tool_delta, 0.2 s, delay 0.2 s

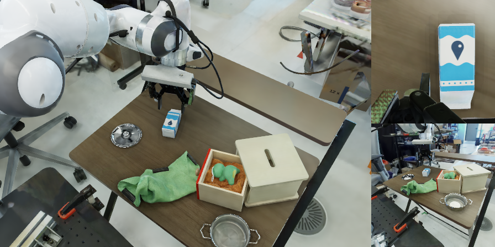R -44 733 694, -5 98 -20, -97 0 24, 71. Camera 805, 0 76 65, 100 0 0

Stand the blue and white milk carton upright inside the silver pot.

R491497549500500500499
